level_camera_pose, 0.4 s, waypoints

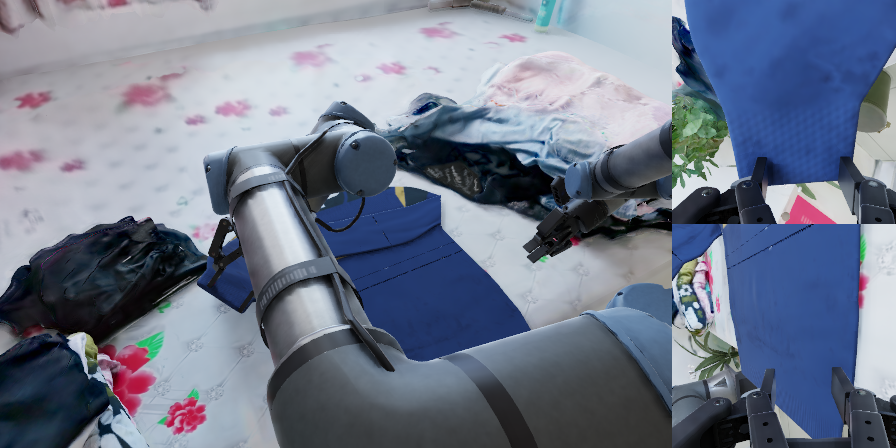R 428 756 770, -78 51 -35, 47 86 21, 42. L -158 553 476, -58 67 -47, 81 47 -34, 51. Camera 866, 0 66 75, 100 0 0
R607689443422551465547586521042 L460638369442567453581547466051

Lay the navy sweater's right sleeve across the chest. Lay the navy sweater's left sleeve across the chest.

R607689443422551465546586521042 L477621402432559456572545447011
